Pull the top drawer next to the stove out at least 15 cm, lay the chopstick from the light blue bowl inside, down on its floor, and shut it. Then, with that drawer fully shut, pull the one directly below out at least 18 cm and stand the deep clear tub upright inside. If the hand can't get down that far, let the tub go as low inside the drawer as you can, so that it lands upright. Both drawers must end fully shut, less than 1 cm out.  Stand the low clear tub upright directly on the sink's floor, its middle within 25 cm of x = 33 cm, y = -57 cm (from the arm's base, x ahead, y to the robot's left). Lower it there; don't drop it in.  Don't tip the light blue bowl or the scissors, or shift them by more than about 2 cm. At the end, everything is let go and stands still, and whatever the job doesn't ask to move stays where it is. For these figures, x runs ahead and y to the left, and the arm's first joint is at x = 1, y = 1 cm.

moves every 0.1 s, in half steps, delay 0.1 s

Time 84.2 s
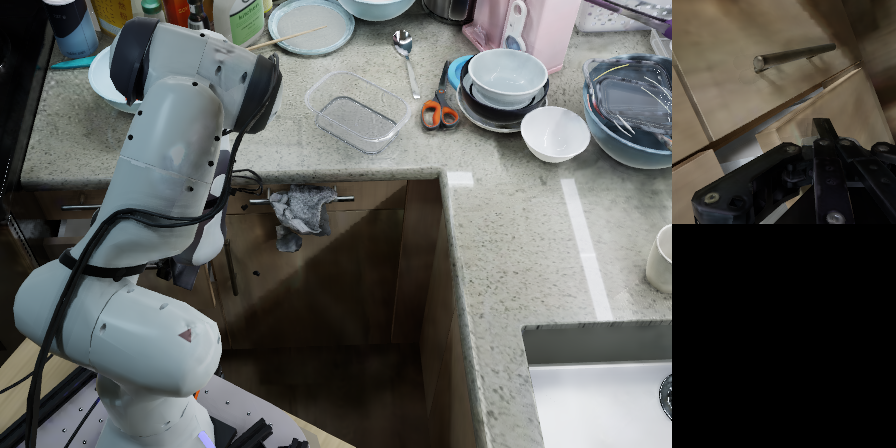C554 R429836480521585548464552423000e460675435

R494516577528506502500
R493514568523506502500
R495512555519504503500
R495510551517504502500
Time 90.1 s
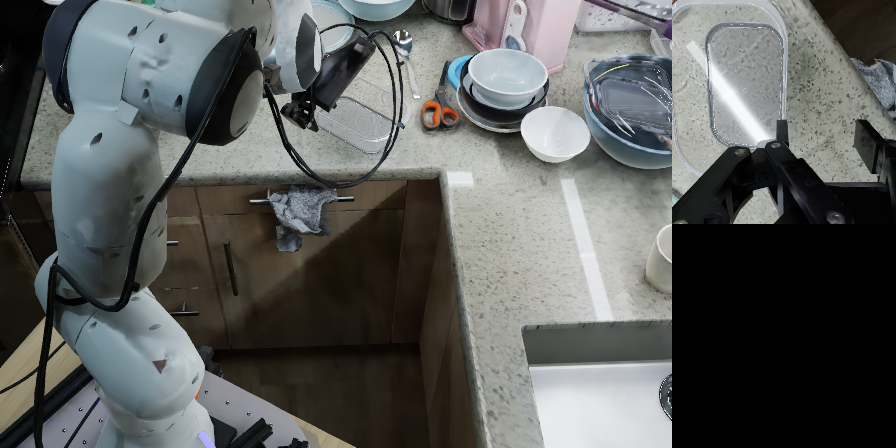C554 R499758501519597516443525422052e460633394

R522494513499500511500
R518496509499500511500
R515498505499500511500
R514498503497500510500
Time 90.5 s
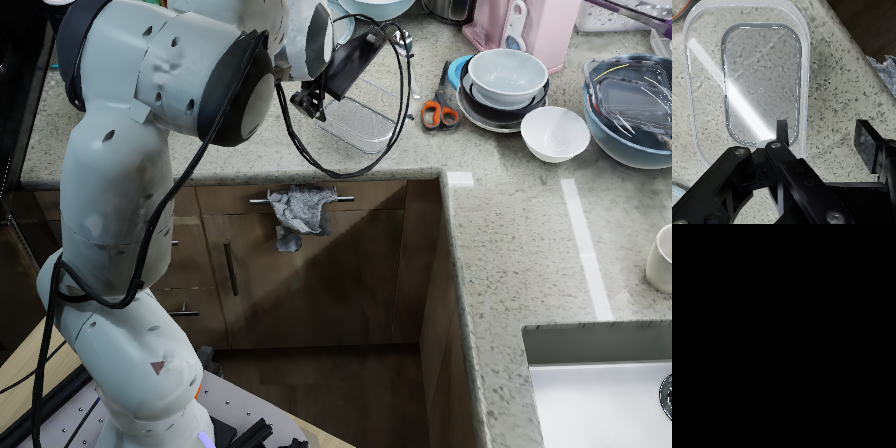C554 R501756504517597516442523422052e462634396

R514498503498500508500
R514498503498500508500
R512500499498498508500
R507502495498498508500
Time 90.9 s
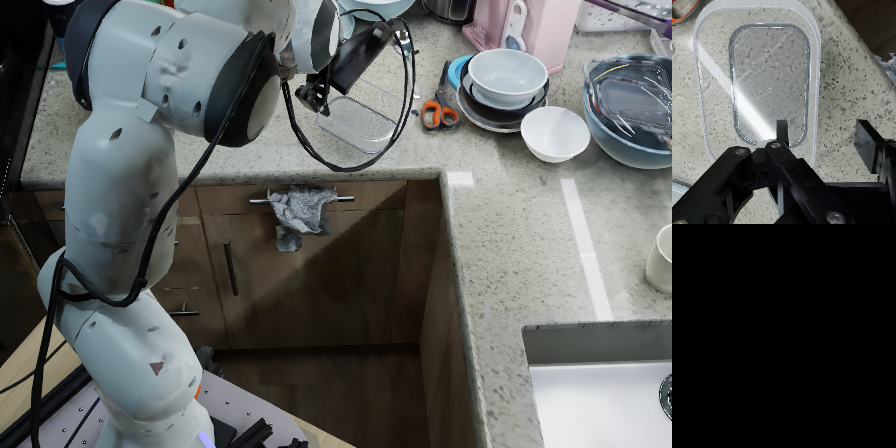C554 R503755506516598516441522423052e464635396

R504504491499498506500
R503506490499498506500
R501506489499498506500
R502504487499498506500
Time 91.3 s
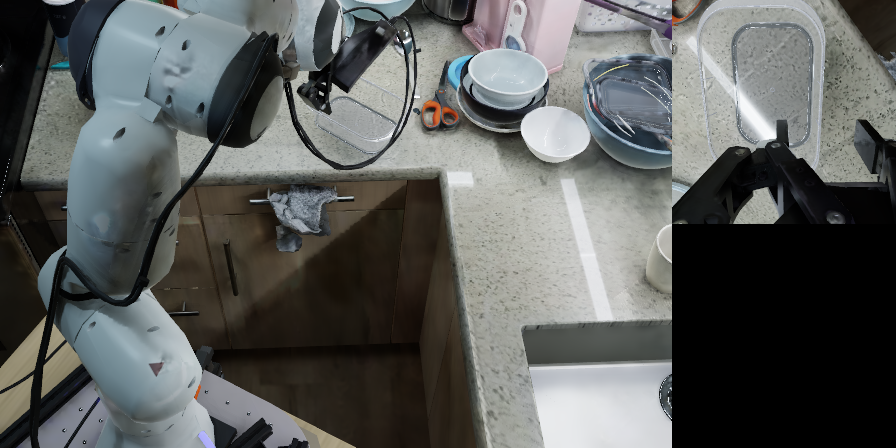C554 R503755506514598516441521422052e464635397

R503504488
R503502490
R499502493
R495502496
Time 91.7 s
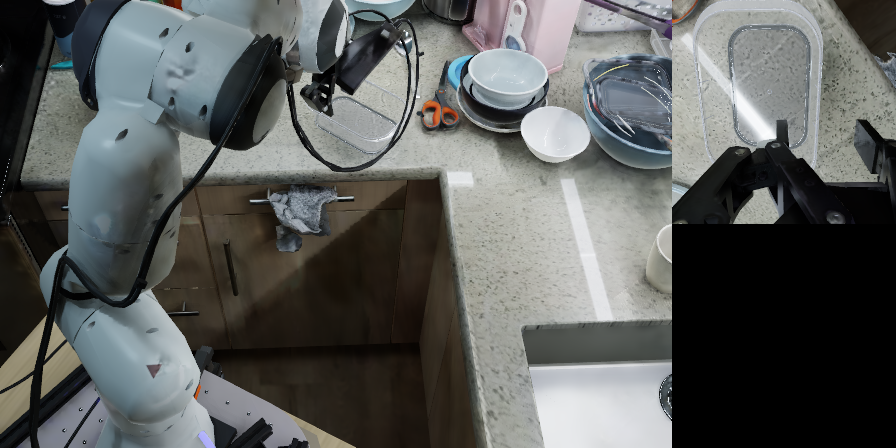C554 R504755505512598516441520422052e465636396

R495502497
R497502496
hold
hold
